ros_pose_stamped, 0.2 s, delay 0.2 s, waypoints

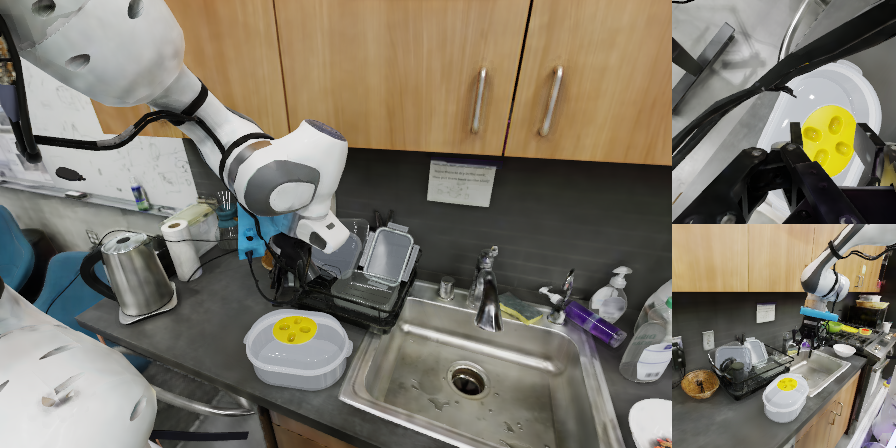R 360 -4 276, -8 35 -93, 81 57 15, 44. Camera -57 -327 697, 81 36 -47, 38 -92 -6
pose: {position: {x: 0.3599, y: -0.0043, z: 0.2761}, orientation: {x: -0.441, y: -0.878, z: -0.143, w: 0.117}}
gripper: {position: 0.0443}

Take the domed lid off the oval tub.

pose: {position: {x: 0.4107, y: 0.0044, z: 0.2225}, orientation: {x: -0.588, y: -0.784, z: -0.131, w: 0.147}}
